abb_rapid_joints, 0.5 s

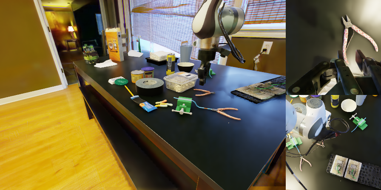R joints 0 28 -13 -130 14 156 -39, 501 -128 52, -3 1 -100, -25 97 2, 27. Camera 165 514 327, 71 -54 -45, -62 -78 -5
MoveAbsJ [-0.2,27.7,-12.7,-130.4,14.3,156.2,-38.8], vmax, fine, tool0;
g_MoveTo 27.3;

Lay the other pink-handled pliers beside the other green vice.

MoveAbsJ [-2.1,32.0,-10.5,-129.0,16.1,160.3,-40.4], vmax, fine, tool0;
g_MoveTo 28.3;
